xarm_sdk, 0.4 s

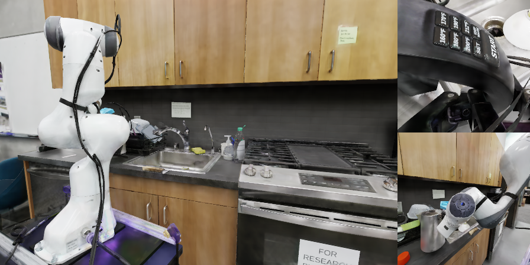R 437 358 296, 72 -26 -64, -37 -93 -5, 30. Camera -374 -591 501, 88 45 -14, 46 -89 0
arm.set_servo_cartesian([437.4, 358.4, 295.7, -175.6, -50.1, -25.3])
arm.set_gripper_position(284)

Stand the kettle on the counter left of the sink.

arm.set_servo_cartesian([434.9, 356.5, 292.8, -175.1, -50.1, -26.0])
arm.set_gripper_position(0)
